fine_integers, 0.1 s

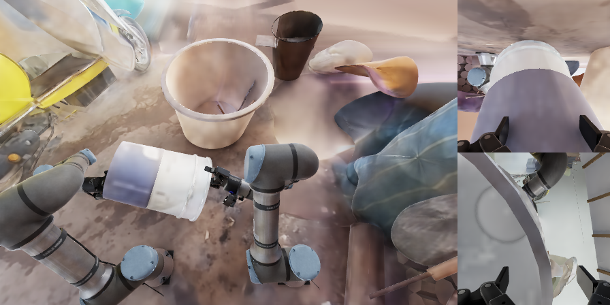R 331 86 287, 22 91 36, -2 -37 93, 87. L 338 482 166, 5 -100 -6, 100 5 -4, 88. Camera -88 -49 1058, 56 2 -83, 0 -100 -2
33110,8573,28695,2644,16787,24759,8659,33806,48248,16632,11972,13091,-11695,8760

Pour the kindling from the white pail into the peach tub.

32922,8497,28566,2637,16883,24703,8759,33813,48250,16628,11975,13091,-11683,8760
